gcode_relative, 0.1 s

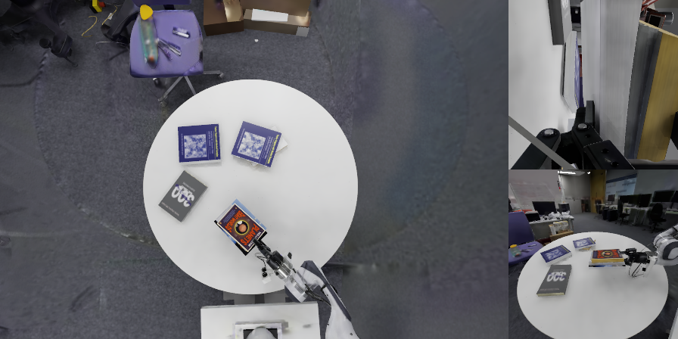R 517 10 130, 73 68 -1, 2 -1 100, 58. Camera 745 2 1168, 10 -1 -99, -4 -100 0

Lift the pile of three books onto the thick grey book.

G91 G1 X6.5 Y12.2 Z-0.8 A-0.1 B0.2 C0.6 S17.8
